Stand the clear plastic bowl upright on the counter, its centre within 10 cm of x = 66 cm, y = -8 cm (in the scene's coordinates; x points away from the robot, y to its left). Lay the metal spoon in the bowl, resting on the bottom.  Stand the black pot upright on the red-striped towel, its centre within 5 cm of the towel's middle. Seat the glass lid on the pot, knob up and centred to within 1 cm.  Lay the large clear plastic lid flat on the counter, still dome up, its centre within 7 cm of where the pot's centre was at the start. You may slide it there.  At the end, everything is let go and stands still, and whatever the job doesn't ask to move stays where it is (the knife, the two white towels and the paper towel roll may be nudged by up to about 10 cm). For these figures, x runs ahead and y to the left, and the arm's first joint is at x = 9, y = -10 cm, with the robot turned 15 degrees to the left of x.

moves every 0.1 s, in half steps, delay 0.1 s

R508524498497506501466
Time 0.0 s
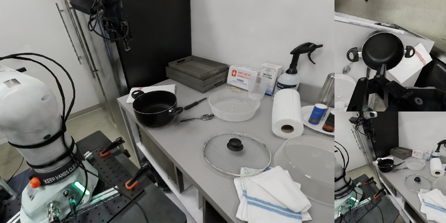C534 R451536415489596528427474563084e391461297

R516548496496512500466
R532588493491526499469
R545620489487540499479
R554640487479552500488
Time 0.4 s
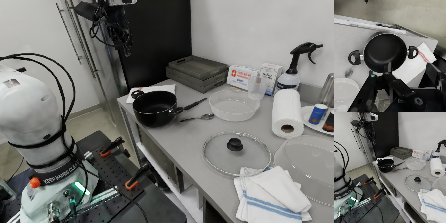C534 R453545414491596526434475570053e393459301

R557648485475560499500
R556646487473564498500
R555642488473566498500
R554642490475566499500
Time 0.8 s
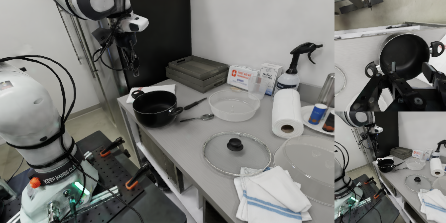C534 R460566411497599516459484590050e397456313

R556646491475566499500
R551646492477558500500
R541646496481552501500
R530630504487536502500
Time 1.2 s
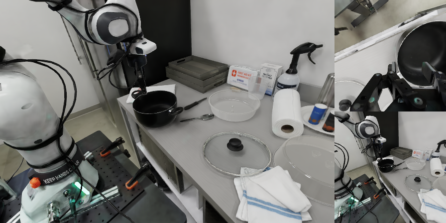C534 R467587408501600504488496599050e409454329

R522614510492526502500
R515588514496514502500
R513568514499508502500
R509540512
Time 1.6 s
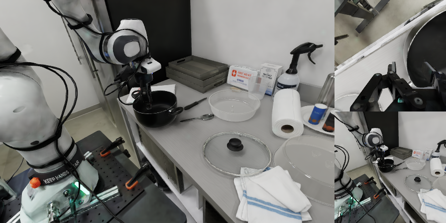C534 R469603408500600500497500600050e422455339

R509520512
R508504509
R509498508
R509496505
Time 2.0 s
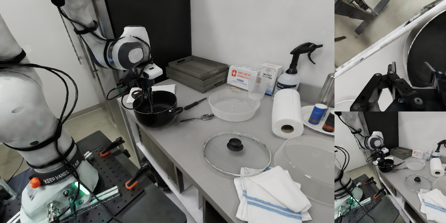C534 R469606409499600500498500600050e426456342

R507498504
R505498503
R503498502
hold
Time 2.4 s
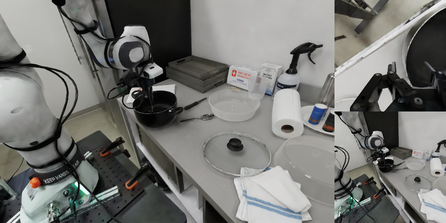C534 R470605409500600500498500600050e426456342

hold
hold
hold
R500522500
R500542500
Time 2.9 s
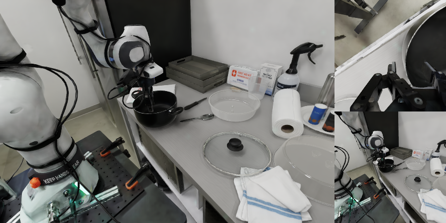C534 R470605409500600500498500600050e427457342

R499560497
R499570497
R500568496
R502564497
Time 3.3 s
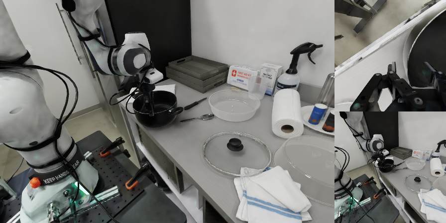C534 R469613409501600500498500600050e433459346

R503554499
R501546503
R500536504
R500528504
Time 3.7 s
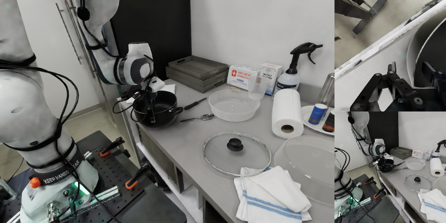C534 R470620408500600501498499600050e440462349

R501518503498500499460
R502510501498500499460
R502504501499500497460
R502500501499500497462
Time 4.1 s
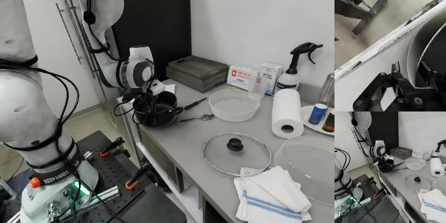C534 R469623409499600501499499600033e442464351

R502500501499500497471
R501500498498500499481
R501500498500500500490
hold
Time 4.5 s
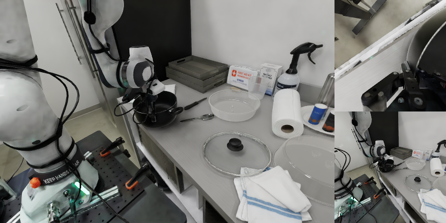C534 R470623409500600500499500600004e442464352

hold
hold
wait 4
R499476497
R499454497
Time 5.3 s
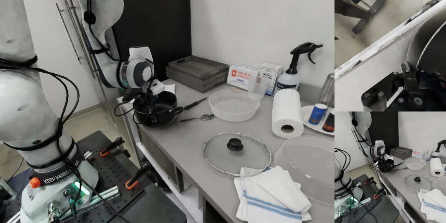C534 R470623409500600501499499600004e441464352

R498424503
R497396505
R496396528
R497400554501496494497
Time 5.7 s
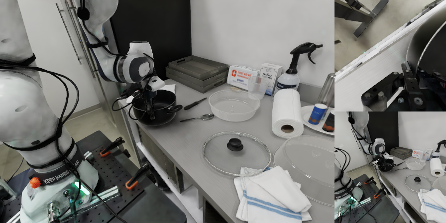C534 R468616411497600499500501600004e437461349

R495422571502496492497
R494446582503498495497
R494462578
R497472570
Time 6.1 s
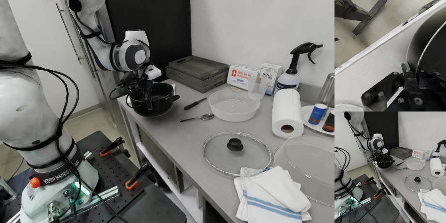C534 R466609419499600500498500600004e433460348

R503478550
R508480535
R509480524
R511478518
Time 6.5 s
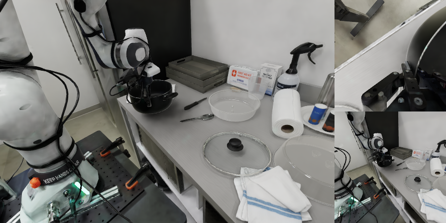C534 R465609424499600500499500600004e434460350

R510478515
R507482508
R504488500
R504492493
